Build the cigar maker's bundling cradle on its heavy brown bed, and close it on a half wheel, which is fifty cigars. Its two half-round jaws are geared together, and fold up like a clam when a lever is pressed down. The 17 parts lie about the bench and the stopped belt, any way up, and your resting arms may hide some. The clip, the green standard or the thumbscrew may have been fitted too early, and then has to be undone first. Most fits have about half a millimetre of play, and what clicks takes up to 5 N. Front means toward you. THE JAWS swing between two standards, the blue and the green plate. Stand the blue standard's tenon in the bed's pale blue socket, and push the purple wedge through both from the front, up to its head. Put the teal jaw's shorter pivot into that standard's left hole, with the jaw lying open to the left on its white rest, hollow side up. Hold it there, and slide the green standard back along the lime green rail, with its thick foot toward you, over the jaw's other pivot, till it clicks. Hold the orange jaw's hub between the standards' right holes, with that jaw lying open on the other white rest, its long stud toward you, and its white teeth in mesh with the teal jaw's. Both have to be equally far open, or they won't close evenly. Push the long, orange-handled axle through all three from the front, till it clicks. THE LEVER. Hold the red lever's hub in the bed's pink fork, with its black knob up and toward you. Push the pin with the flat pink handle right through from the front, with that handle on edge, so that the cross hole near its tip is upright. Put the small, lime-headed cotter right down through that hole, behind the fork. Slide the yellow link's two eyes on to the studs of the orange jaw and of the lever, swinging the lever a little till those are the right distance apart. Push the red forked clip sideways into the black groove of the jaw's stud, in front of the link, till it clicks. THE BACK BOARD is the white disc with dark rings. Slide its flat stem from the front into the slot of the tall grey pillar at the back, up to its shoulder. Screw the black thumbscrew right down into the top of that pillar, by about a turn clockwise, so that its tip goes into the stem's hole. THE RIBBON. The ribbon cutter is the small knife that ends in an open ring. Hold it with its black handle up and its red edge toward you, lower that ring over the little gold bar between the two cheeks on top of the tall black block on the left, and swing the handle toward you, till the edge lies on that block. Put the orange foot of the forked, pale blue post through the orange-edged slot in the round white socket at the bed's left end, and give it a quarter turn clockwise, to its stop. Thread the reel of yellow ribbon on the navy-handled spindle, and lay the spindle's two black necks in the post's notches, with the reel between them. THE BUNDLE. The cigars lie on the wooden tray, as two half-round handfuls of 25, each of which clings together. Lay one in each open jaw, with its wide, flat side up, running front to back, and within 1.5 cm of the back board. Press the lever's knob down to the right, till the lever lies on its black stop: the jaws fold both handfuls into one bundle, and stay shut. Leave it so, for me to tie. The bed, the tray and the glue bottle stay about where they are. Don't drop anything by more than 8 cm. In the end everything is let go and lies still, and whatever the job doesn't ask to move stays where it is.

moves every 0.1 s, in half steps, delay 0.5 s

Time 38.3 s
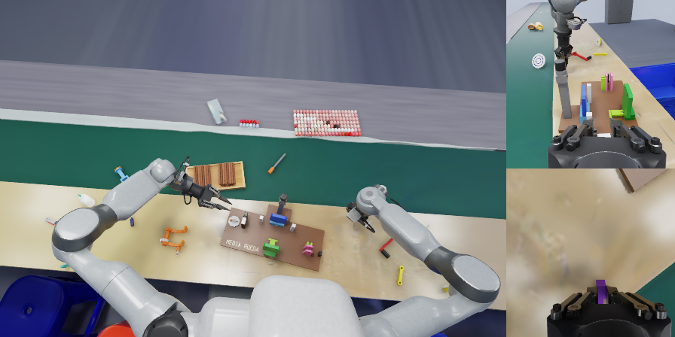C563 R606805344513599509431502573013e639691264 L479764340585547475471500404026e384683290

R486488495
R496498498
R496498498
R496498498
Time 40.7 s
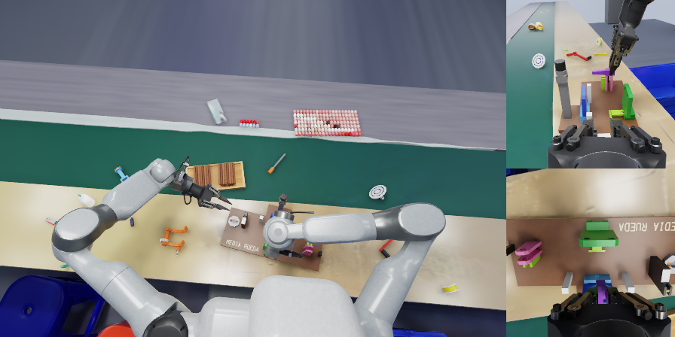C563 R522773319507596526404500527013e605677301 L479764340585547475471501404026e384683290

R498502504
R498500504
hold
hold
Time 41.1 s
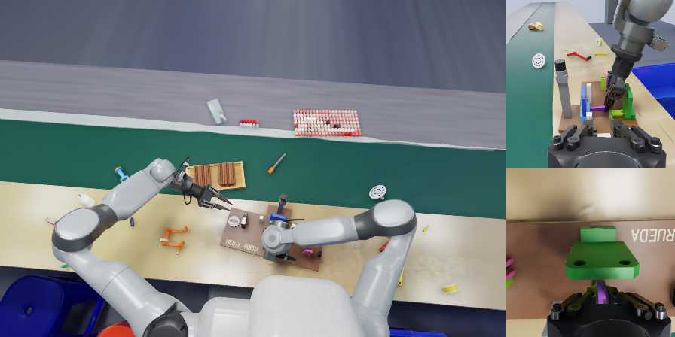C563 R522805321507596526404500527013e601691305 L479764340585547475471501404026e384683290

hold
hold
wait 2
R500500498496500500490
R502502500
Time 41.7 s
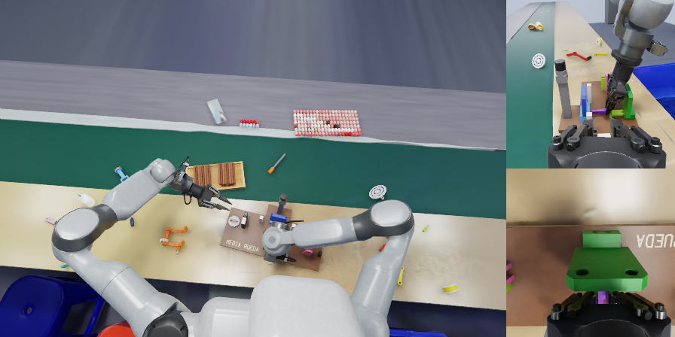C563 R522807320507596525404500526013e601693306 L479764340585547475471501404026e384683290

R502500504
R504500504e498486502
R502500504e496484502
R504498506
R504500504
R504500504
R504500506
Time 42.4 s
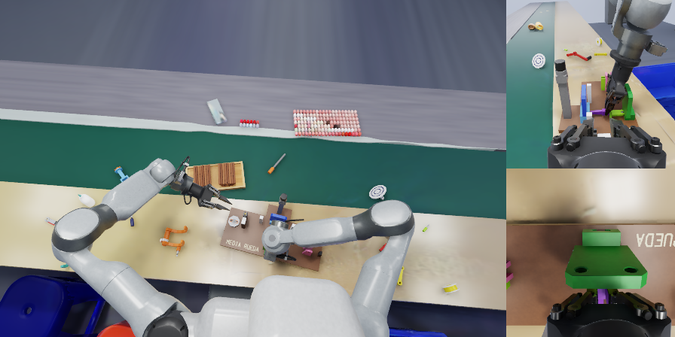C563 R522807321507597524403500526013e601693306 L479764340585547475471501404026e384683290

R504500508
R505498510
R502498508e498488500
R502498506e496488502
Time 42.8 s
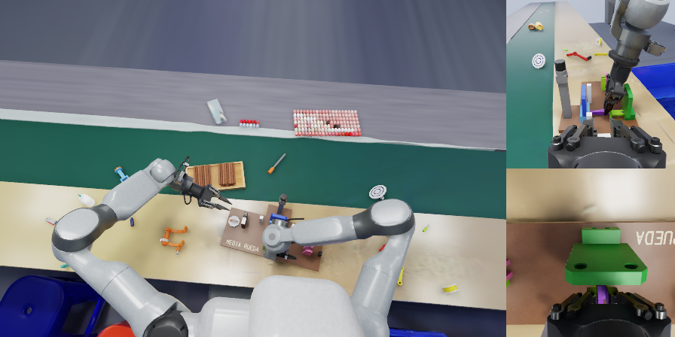C563 R522807322507597524403500526013e600691306 L479764340585547475471501404026e384683290

R500498504
hold
hold
R502498508
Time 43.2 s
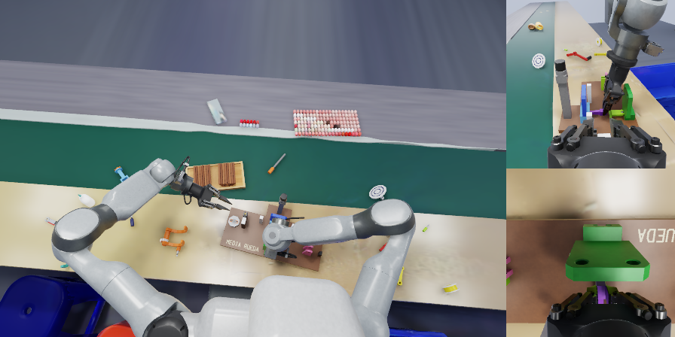C563 R523808323507597524403501526013e600691306 L479764340585547475471501404026e384683290

R503498516
R505498522
R505498524
R503498518
R503498514
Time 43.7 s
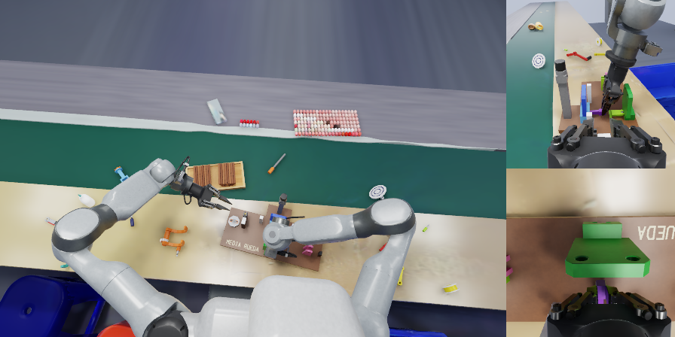C563 R523808323507597524403501526013e600690306 L479764340585547475471501404026e384683290

R503498512
R503498514
R503498512
R503498510
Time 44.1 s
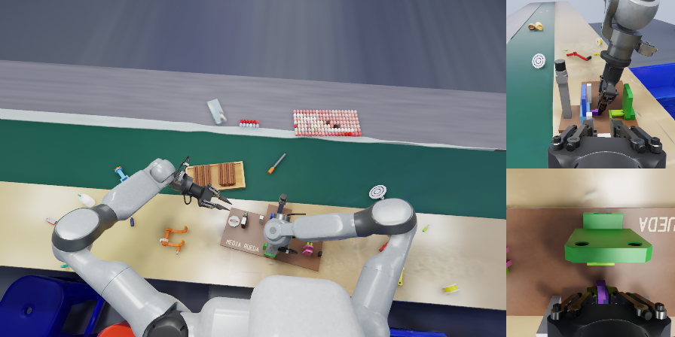C563 R524808327507597524403501526013e600689306 L479764340585547475471501404026e384683290

R502498508
R503498510
R503498512
R503498510
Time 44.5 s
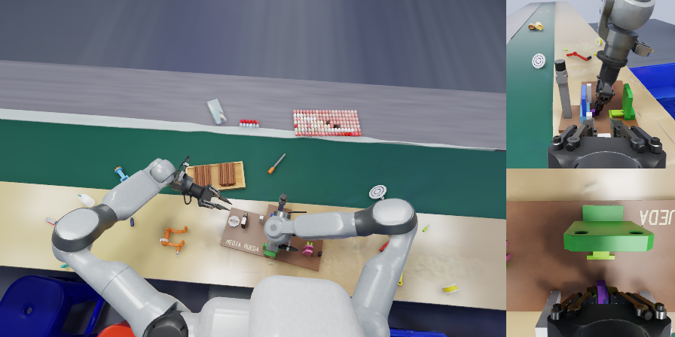C563 R525808329507597524403501526013e601689305 L479764340585547475471501404026e384683290

R500498506
R500498506
R500498506
R500498506
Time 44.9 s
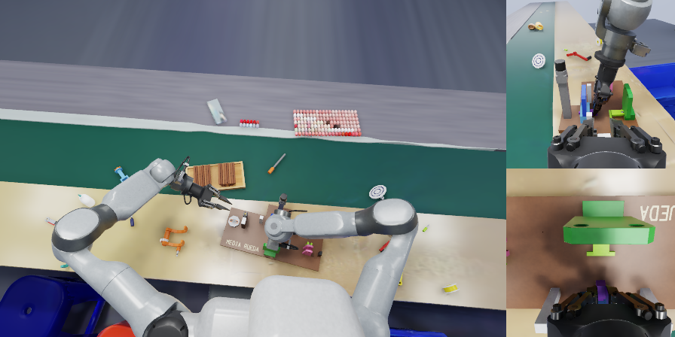C563 R525808330507597524403501526013e601689305 L479764340585547475471501404026e384683290

R500498506
R500498504
R500498504
R500500504
R500500504
R500500504
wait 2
R500500502502500500514
R500500500502500500508
R500500500502500500506
R502502492
R501502490
R501502490
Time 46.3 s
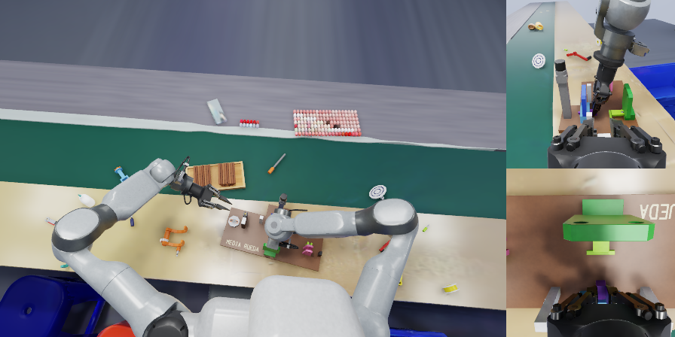C563 R525808330507597523403501526013e601689305 L479764340585547475471501404026e384683290

R499502490
R502502492
R502502494
R502502496
